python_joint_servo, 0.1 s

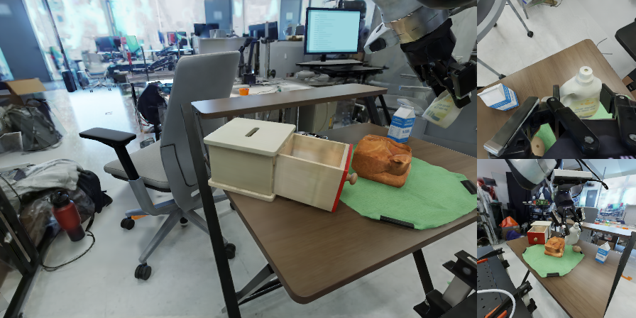R joints 22 31 -23 -111 -33 122 -43, 561 -128 166, -19 -63 -75, -92 38 -9, 55. Camera 265 454 281, 84 -31 -46, -36 -93 -2
arm.servo_j([0.390, 0.535, -0.404, -1.939, -0.569, 2.125, -0.747])
arm.gripper.move(0.055)

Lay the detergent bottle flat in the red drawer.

arm.servo_j([0.374, 0.460, -0.360, -2.003, -0.447, 2.209, -0.724])
arm.gripper.move(0.015)
